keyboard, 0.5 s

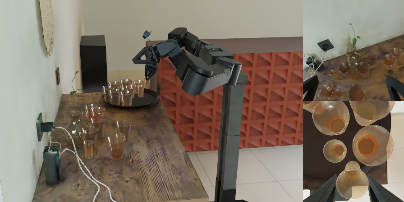R -27 619 2127, -36 93 -3, -8 0 100, 44. L -70 379 1564, -93 36 -10, 1 30 95, 99. Camera 737, 0 34 94, 100 0 0

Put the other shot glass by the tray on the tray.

R> f24 w1 x10
